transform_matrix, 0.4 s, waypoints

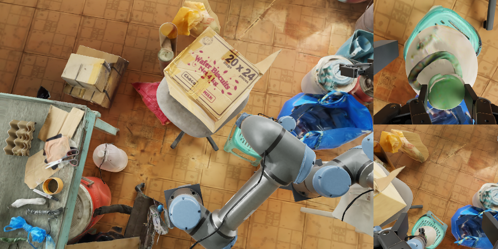R 371 -346 1246, 49 0 -87, -1 -100 0, 87. L 263 -244 568, 1 -3 -100, 100 2 1, 46. Camera 148 244 2105, 16 -3 -99, -20 -98 0
right matrix: 0.871 -0.010 0.491 0.371 -0.010 -1.000 -0.003 -0.346 0.491 -0.002 -0.871 1.246; gripper: 0.087
left matrix: -0.024 1.000 0.013 0.263 0.999 0.024 -0.033 -0.244 -0.034 0.012 -0.999 0.568; gripper: 0.046

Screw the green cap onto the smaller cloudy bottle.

left matrix: -0.025 1.000 0.001 0.263 1.000 0.025 0.005 -0.243 0.005 0.001 -1.000 0.644; gripper: 0.007
